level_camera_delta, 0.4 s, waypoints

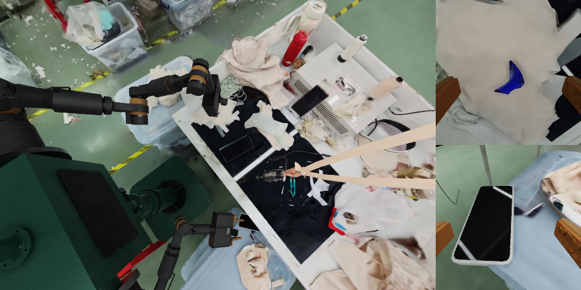R 107 846 -226, 88 46 -12, -15 3 -99, 72. L -4 701 339, 18 98 -2, -13 0 -99, 72. Camera 1228, 0 98 22, 100 0 0

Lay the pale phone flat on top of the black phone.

R489502524480507506499 L500500500500500500501
